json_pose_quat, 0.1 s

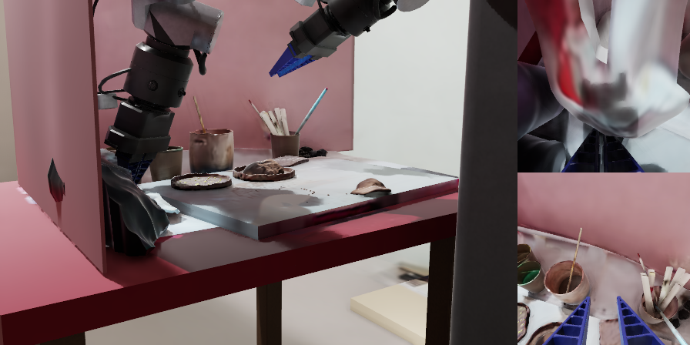R 466 -48 195, 80 30 -53, 32 -95 -6, 29. L 441 289 13, 31 23 -92, 47 -88 -6, 7. Camera -396 696 215, 76 -62 -18, -63 -78 0
{"right": {"position": [0.466, -0.048, 0.195], "rotation": [0.103, -0.864, -0.129, -0.476], "gripper": 0.029}, "left": {"position": [0.441, 0.289, 0.013], "rotation": [0.076, -0.953, -0.231, -0.179], "gripper": 0.007}}

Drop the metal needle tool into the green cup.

{"right": {"position": [0.438, -0.092, 0.187], "rotation": [0.091, -0.860, -0.121, -0.487], "gripper": 0.030}, "left": {"rotation": [0.077, -0.954, -0.230, -0.178], "gripper": 0.000}}
